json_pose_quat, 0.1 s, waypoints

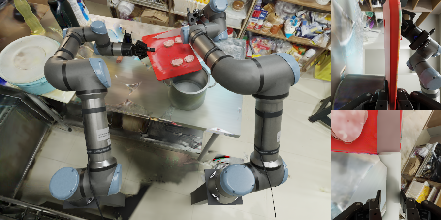R 875 -241 196, 52 21 -83, 76 32 56, 36. L 698 4 182, -8 -100 3, 0 3 100, 9. Camera -116 -42 1022, 46 -2 -89, -2 -100 1
{"right": {"position": [0.875, -0.241, 0.196], "rotation": [0.168, 0.531, 0.795, 0.242], "gripper": 0.036}, "left": {"position": [0.698, 0.004, 0.182], "rotation": [0.716, 0.697, -0.029, -0.031], "gripper": 0.009}}

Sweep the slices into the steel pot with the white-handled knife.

{"right": {"position": [0.874, -0.239, 0.191], "rotation": [0.167, 0.531, 0.795, 0.240], "gripper": 0.000}, "left": {"position": [0.698, 0.004, 0.181], "gripper": 0.000}}
